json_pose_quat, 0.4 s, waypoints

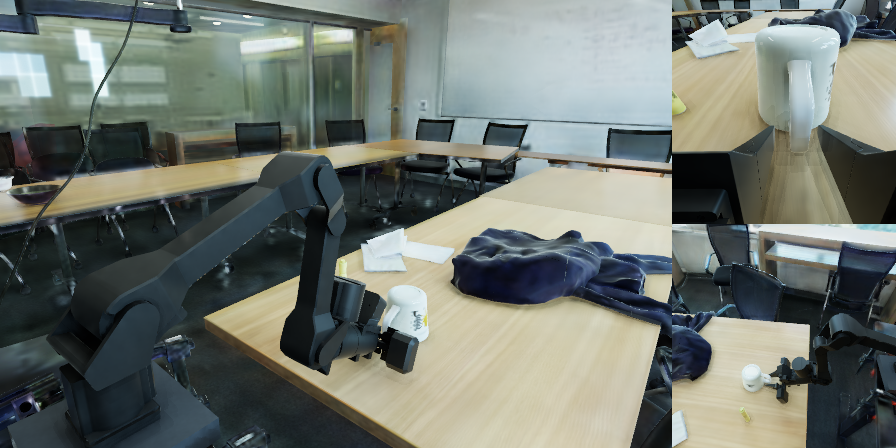R 490 28 23, 92 5 -39, 6 -100 0, 40. Camera -100 -378 472, 71 64 -30, 67 -74 0
{"arm": {"position": [0.490, 0.028, 0.023], "rotation": [0.015, -0.833, -0.024, -0.553], "gripper": 0.040}}

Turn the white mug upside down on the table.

{"arm": {"position": [0.487, 0.028, 0.028], "rotation": [0.014, -0.832, -0.024, -0.555], "gripper": 0.059}}
